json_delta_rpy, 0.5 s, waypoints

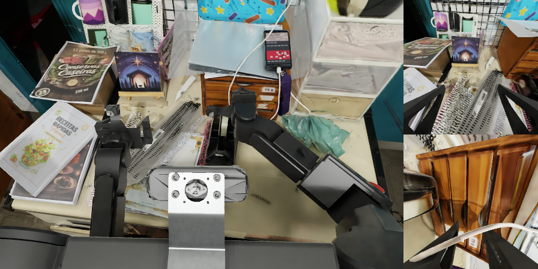R 550 -96 163, 92 0 -39, 39 0 92, 44. L 446 230 185, 93 0 -36, 1 -100 3, 99. Camera -4 -17 841, 52 5 -85, 3 -100 -4

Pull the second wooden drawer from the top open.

{"right": {"position": {"x": 14.2, "y": -4.2, "z": -2.7}, "rotation": {"roll": 0.3, "pitch": 0.4, "yaw": -0.6}, "grip": 0.45}}
